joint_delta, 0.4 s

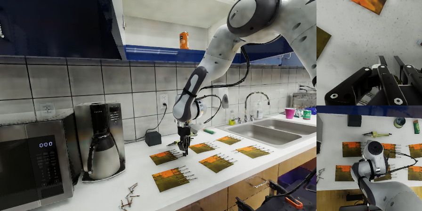R joints 5 27 3 -125 -3 149 -22, 542 77 41, -4 0 -100, -51 86 2, 18. Camera -46 487 424, 91 -39 -13, -40 -91 -5

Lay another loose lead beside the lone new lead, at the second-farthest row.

R416491593480412526095499
